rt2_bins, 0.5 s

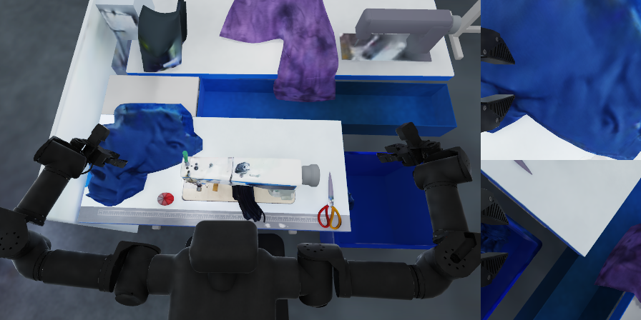R 436 -619 185, 36 15 -92, 56 -82 8, 38. L 429 475 128, 19 -15 -97, -60 -80 1, 41. Camera 68 -50 1209, 31 1 -95, 0 -100 -1

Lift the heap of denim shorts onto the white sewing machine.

0 137 146 139 138 121 141 152 143 134 123 124 121 151 159
